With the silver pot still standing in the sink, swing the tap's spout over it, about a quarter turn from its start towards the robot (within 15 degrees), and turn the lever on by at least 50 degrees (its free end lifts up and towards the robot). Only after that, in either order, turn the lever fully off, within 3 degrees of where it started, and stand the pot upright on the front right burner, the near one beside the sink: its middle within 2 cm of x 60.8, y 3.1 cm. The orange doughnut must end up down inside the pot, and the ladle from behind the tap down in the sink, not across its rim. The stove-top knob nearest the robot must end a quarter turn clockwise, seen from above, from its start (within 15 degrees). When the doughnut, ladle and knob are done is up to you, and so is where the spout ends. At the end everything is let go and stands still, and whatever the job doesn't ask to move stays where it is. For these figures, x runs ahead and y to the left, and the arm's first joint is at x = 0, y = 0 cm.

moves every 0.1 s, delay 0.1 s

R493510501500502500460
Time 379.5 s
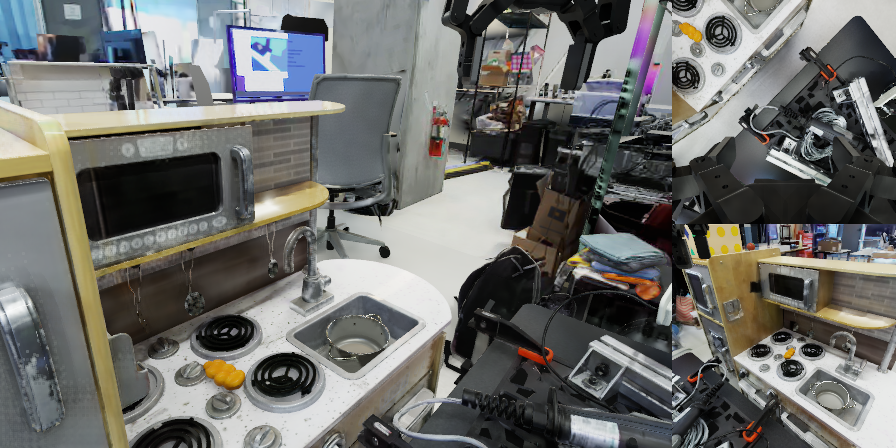C521 R542507343499600499600502508085

R487519502500504500460
R475537504500507500460
R465552505500510500490
R455567507500513499460
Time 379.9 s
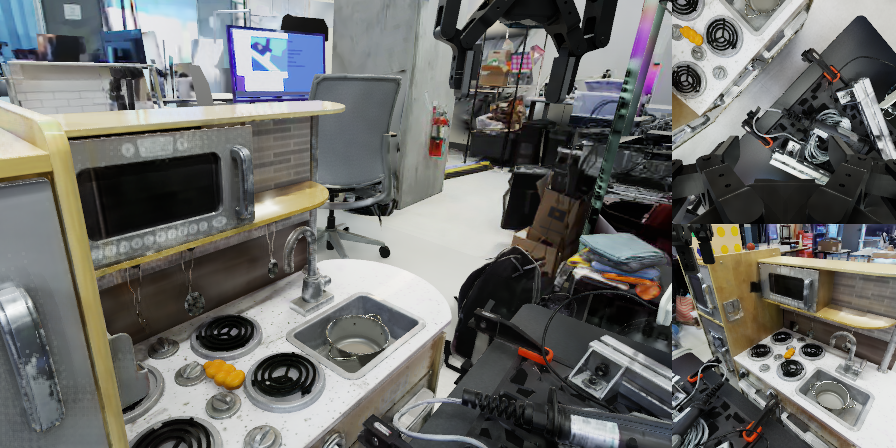C521 R539511344498600499600502505072

R449577507499515499461
R445584507499516499475
R443587507499517499481
R442589507499517499484
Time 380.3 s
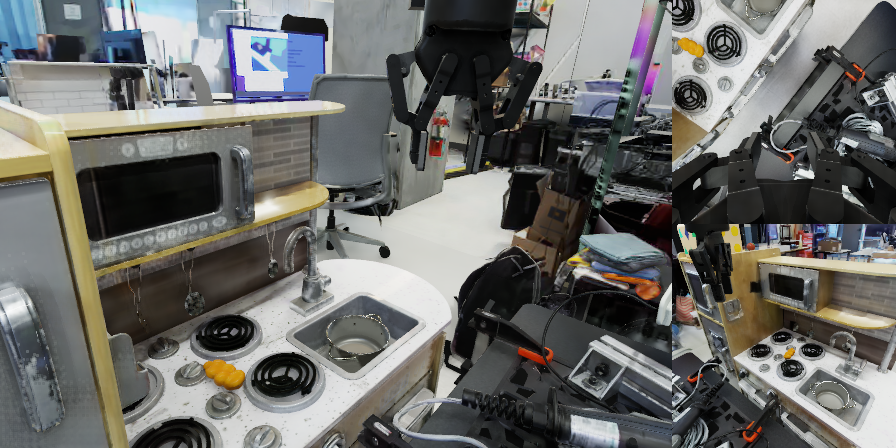C521 R528527347498600500600502493038

R442590507500518499493
R442590506500518499500
R442591506500518499500
R443591506500517499500
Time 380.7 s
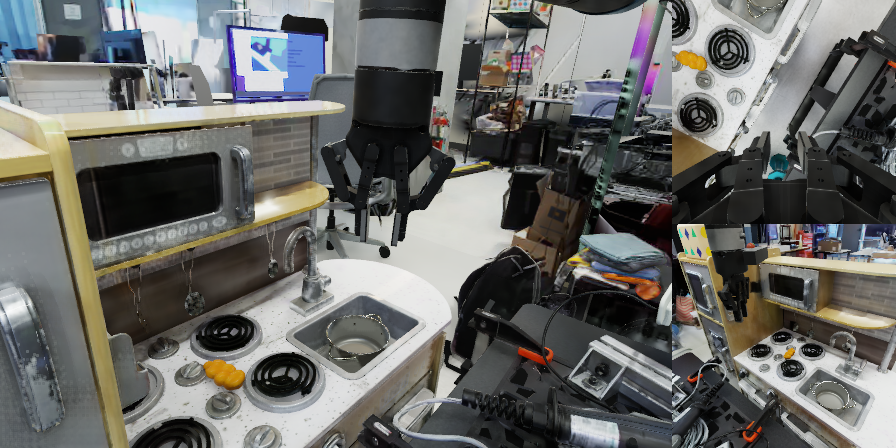C521 R513547350499600500598501479026

R443591506499517499500
R444591506499517499500
R445592506500517499500
R447593506500514499500
